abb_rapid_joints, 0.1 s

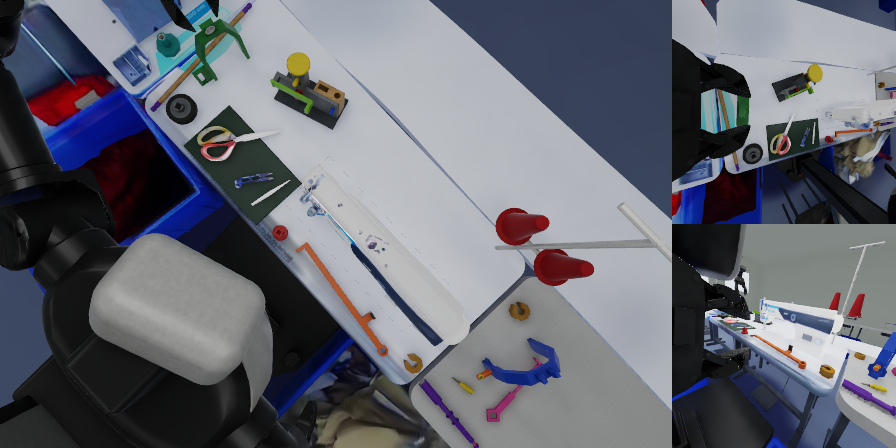R joints -95 -113 -147 -113 -118 -49 73, -24 -286 139, 84 45 -30, -18 -29 -94, 55. L joints 60 114 25 -54 51 -39 -79, 415 492 234, -7 -46 -88, -99 14 0, 53. Camera 263 -78 1104, 5 5 -100, 71 -70 0
T_ROB_R: MoveAbsJ [-94.6,-113.0,-146.6,-112.8,-118.5,-49.1,72.7], vmax, fine, tool0;
T_ROB_R: g_MoveTo 55.0;
T_ROB_L: MoveAbsJ [59.6,113.8,24.8,-54.1,50.5,-38.7,-78.8], vmax, fine, tool0;
T_ROB_L: g_MoveTo 53.1;

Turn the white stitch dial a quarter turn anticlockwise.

T_ROB_R: MoveAbsJ [-102.7,-119.8,-148.0,-111.5,-118.1,-50.5,68.8], vmax, fine, tool0;
T_ROB_R: g_MoveTo 54.5;
T_ROB_L: g_MoveTo 52.2;
